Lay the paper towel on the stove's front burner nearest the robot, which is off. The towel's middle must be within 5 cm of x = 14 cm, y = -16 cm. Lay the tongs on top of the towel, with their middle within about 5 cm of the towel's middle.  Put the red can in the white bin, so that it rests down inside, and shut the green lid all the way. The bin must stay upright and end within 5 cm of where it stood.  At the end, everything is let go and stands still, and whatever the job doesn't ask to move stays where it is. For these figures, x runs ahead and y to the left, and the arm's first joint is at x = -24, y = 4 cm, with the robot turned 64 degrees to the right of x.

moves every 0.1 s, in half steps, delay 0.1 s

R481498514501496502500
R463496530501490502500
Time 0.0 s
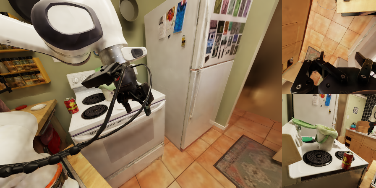C525 R493554310523597488422526557088e375476256

R427494556499482504500
R397492574500476506500
R370488587500470508500
R353486594500466508500
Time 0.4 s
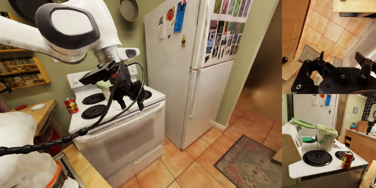C525 R483554321521597490416524549088e375478253

R344486593500464508500
R342488591500464508500
R343492589500464508500
R345494586501466510500
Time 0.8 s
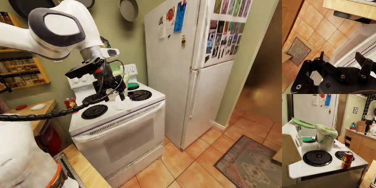C525 R458551339518598494406519529088e376481246

R344498584501466510500
R345498582499466511500
R345496580499466509500
R345494582499466509500
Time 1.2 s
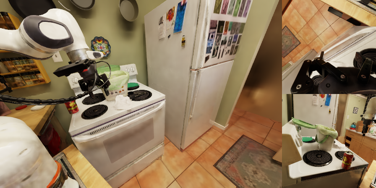C525 R435552352515599498402515510088e380481242

R343494582497468511500
R344496584495468512500
R345498586495468512500
R343500589495466512500
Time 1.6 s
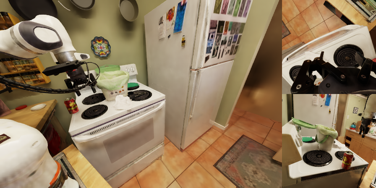C525 R411552364510599500401510491088e386478245

R340502592495466512500
R338506592497466511500
R338508590497466511500
R337510589497466511500
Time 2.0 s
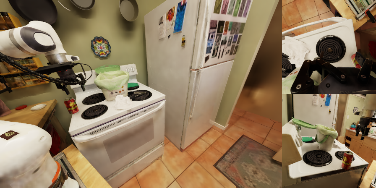C525 R387553375506600501404506472088e390472255

R349510579497470511500
R359508573497474511500
R389506560497480509500
R410504549497484509500
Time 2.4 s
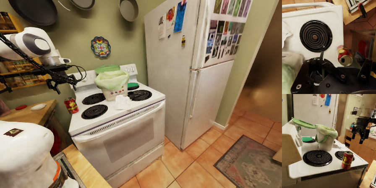C525 R370555383503600501409503459088e392469265

R444500534498492507500
R465498523499496504500
R481496514
R488494508
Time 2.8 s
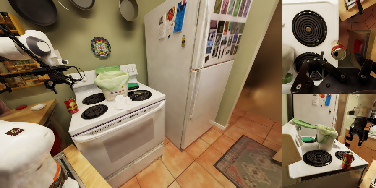C525 R364556387501600499410501456088e393467272

R490494507
R491494505
R491496505
R495498504
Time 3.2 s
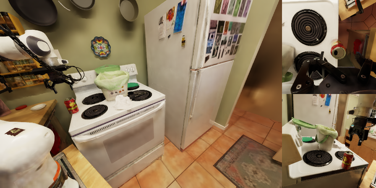C525 R363555387501600500411501455088e393467272

R496500501
hold
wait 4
R490514509
R483528518
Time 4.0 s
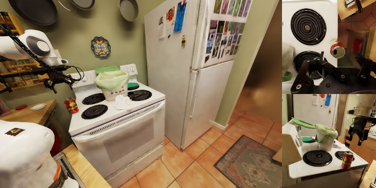C525 R362555388500600501410500456088e393467274

R471552528
R466570534
R476586531
R489594524
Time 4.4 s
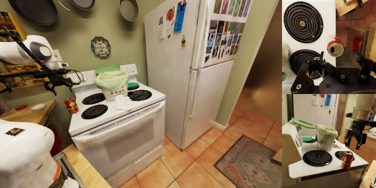C525 R356564392498600500410498456088e393467281

R505596515
R513594507
R517578501
R518562498
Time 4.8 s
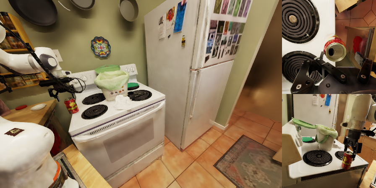C525 R354577393497600499410497456088e394467289

R520538498502500493500
R520520498502500493500
R520510498502498493460
R520506498502498493460
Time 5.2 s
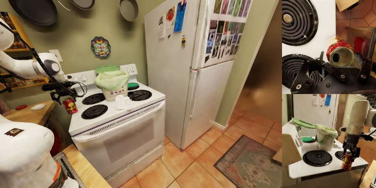C525 R354580394497600499410497457087e394467291

R520504496502498493460
R520504496502498493460
R517506495503498495460
R515506495501500496460
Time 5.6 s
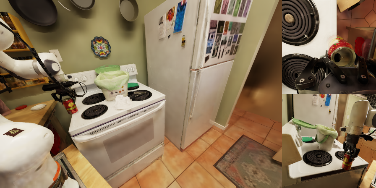C525 R355580394499600499410499456065e394467291

R515506493501500497460
R515506493501500497460
R513506494
R510506493
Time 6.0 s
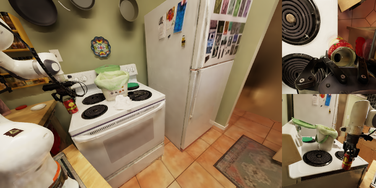C525 R355580394499600500410499456065e394467291

R510506493
R510506493
R508506493
R508506493
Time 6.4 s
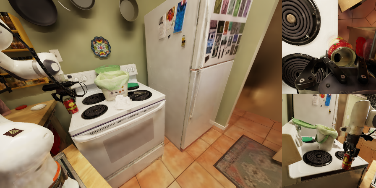C525 R356580394499600501410500456065e394467289

R506506494
R506506494
R506506494
R506506494
R506506494
R506506494
R506484494
R506464494
R509424495
R510388497
R518346509
R524322518503498501490
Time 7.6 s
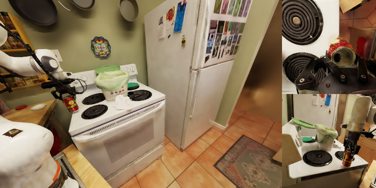C525 R359568395502600502409503458065e393467284

R536314529503496503490
R544316534504496505490
R552324540504494505490
R556332545504494505490
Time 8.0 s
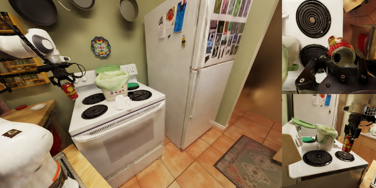C525 R365546400503600506409505459065e393467280

R572346555503494503490
R583358564503494503490
R598382578503492503490
R608404590501492504490
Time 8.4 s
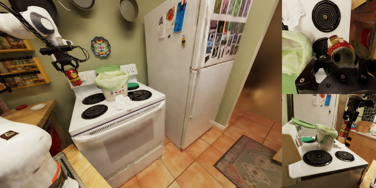C525 R378525408503599512409508460065e395466282

R619432599501492504490
R623452606501492504490
R626472609501492504490
R629482611502492506490
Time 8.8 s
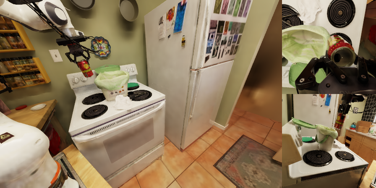C525 R401517422504599516409511460065e400467292

R627488613502492506490
R627490618504492505490
R614492611505492503490
R602492604505492503490
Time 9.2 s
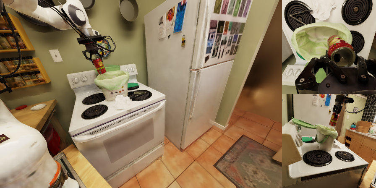C525 R419517434504598518409511460065e405468303

R577492585505492503490
R558492572505492503490
R533490551503492503490
R515490533501492502490
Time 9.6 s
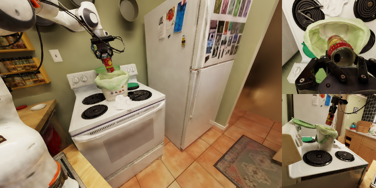C525 R430517444503598520409511460065e410471312

R505490522501492502490
R500492515499494503490
R499494511499494503490
R499496511498494501490
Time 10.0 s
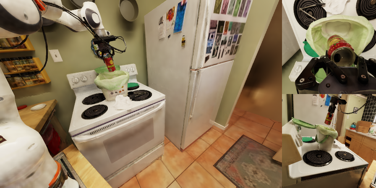C525 R431516445503598522409512460065e411472314

R498498507498494501490
R497500505
hold
hold
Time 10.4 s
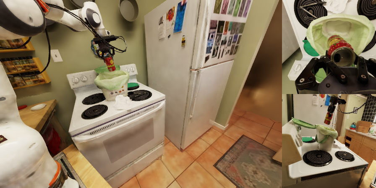C525 R431516447503598521410511457065e411473315

hold
hold
hold
hold
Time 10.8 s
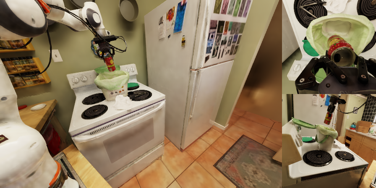C525 R430516447502598521410511457065e412473316

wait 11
R497520499496500501490
R496540501492500502490
R494572506484502503490
R492600513480502504490
R490630522474502504490
R489650526471502503490
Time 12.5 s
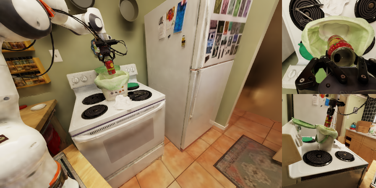C525 R429530446499599510411504455065e413476321

R494660527475504500490
R498662528480504498490
R501654523491504497490
R504648520498504494490
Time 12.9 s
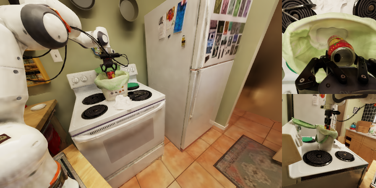C525 R427551448497600499411497455065e415480328

R506626513502504493490
R505608509502504493490
R506584506503504495490
R506568506505502494490
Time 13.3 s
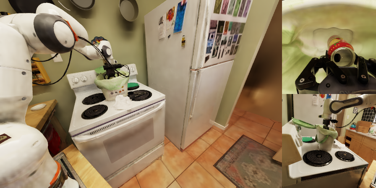C525 R427571449497600498410497456065e416483332

R507554508505502494490
R505548509505502494490
R505532509505502494490
R505522511505502494490
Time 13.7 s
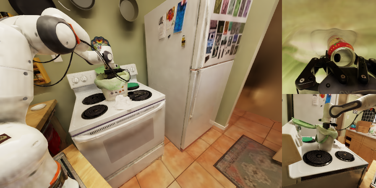C525 R427576448497600498410497456065e417483332

R505512511505502494524
R505508511505502494524
R505506511503502495524
R505506511502502493517
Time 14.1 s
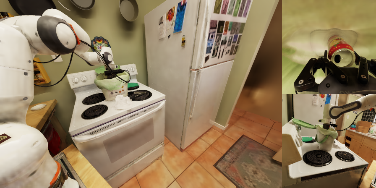C525 R427577449498600499410497456081e417483333

R503506510503502495508
R500506508
R497506505
R499504503
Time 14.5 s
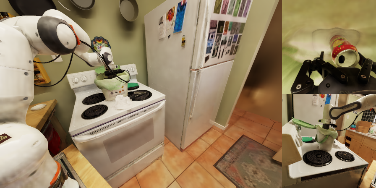C525 R428578450500600500410500456088e417484333

hold
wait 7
R500476500
R500456500
R502418499
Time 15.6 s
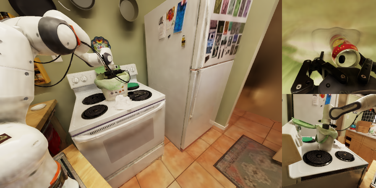C525 R428577451500600501410500456088e416483333

R500386494
R501352489
R498332488
R500324481
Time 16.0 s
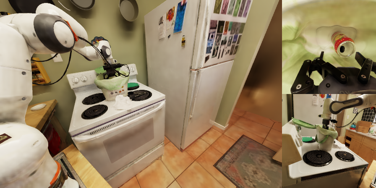C525 R429556451502600502410502457088e415481330

R500326475
R516360436495486504500
R528394401495472506500
R541440364495460506500
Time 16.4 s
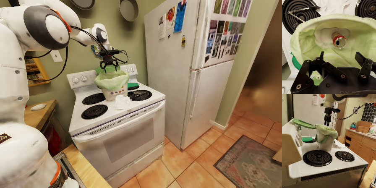C525 R432535445503600502413503452088e414477323

R547472336495454506500
R547494316495454506500
R545504308497452505500
R543510309499452504500
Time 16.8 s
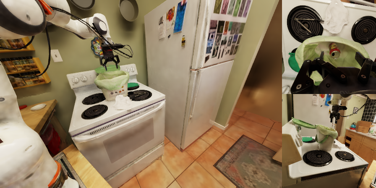C525 R440532426502600499423500436088e411471310

R544514310502450506500
R539540322504446505500
R534566334506442506500
R522606369506442506481
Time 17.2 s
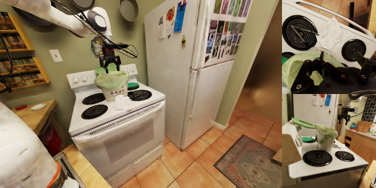C525 R450538399502600497445499417088e404466291

R510636398506442506481
R499654435506446506471
R490662461506450506482
R487644477506456506482
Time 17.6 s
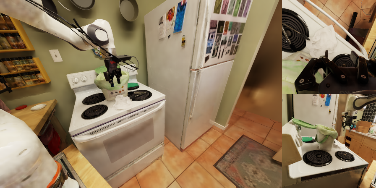C525 R453560389502600497467498405057e402466285

R486624488506460506492
R490592495506470506489
R494568500504476507500
R495536504504484507500
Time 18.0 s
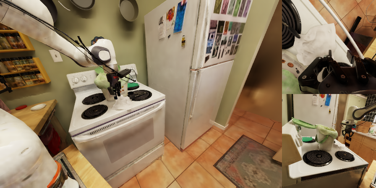C525 R452575387502600498480498402046e403466287

R495514506504490505500
R495502506506494505500
R495496506506494505500
R497496503506496505500
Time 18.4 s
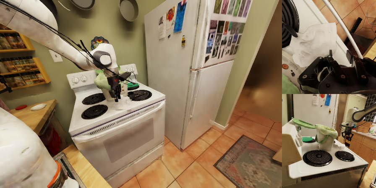C525 R452577388502600498483498401046e404466288

R497496503504496505500
R496496501504498505500
R496496501
R496498501
